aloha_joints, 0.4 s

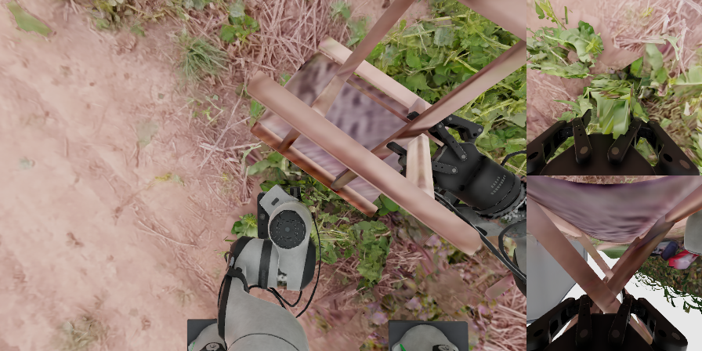R joints -1 -14 8 -142 121 120 43, 567 -66 578, 58 82 0, -82 58 -1, 53. L joints -30 18 -1 -145 -27 166 -95, 408 67 148, 2 -13 -99, 100 1 2, 76. Camera 487 145 1055, 3 3 -100, -1 -100 -3
[-0.528, 0.311, -0.015, -2.533, -0.474, 2.904, -1.662, 0.85, -0.024, -0.240, 0.140, -2.472, 2.107, 2.095, 0.752, 0.60]

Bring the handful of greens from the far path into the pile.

[-0.527, 0.480, -0.063, -2.461, -0.481, 2.984, -1.686, 0.84, -0.024, -0.240, 0.140, -2.472, 2.107, 2.095, 0.752, 0.15]
